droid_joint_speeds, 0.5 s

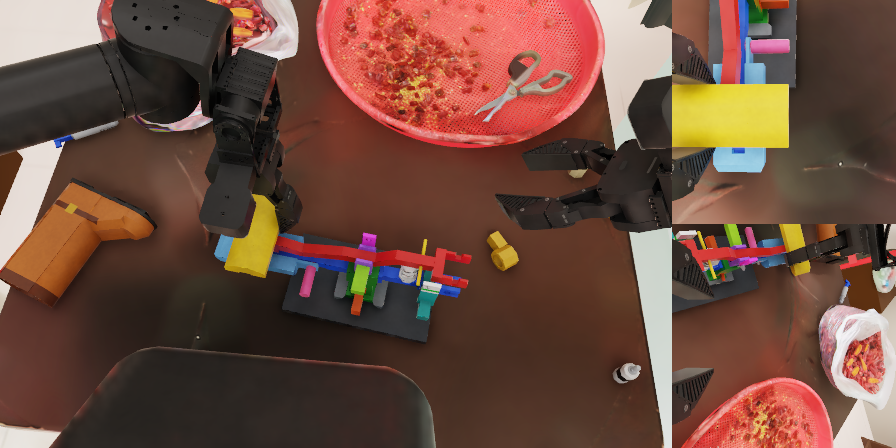R joints -89 -93 87 -126 -70 34 32, 441 -232 238, 37 64 -67, 86 -50 0, 66. L joints -92 31 -99 -85 -8 -42 -79, 425 90 119, 0 -2 -100, 13 99 -2, 56. Camera 73 -45 819, 45 4 -89, 9 -100 0

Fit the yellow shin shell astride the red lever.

[0.00, 0.00, 0.00, 0.00, 0.00, 0.00, 0.00, 0.38, 0.01, -0.01, 0.00, 0.03, 0.01, -0.02, 0.00, 0.59]
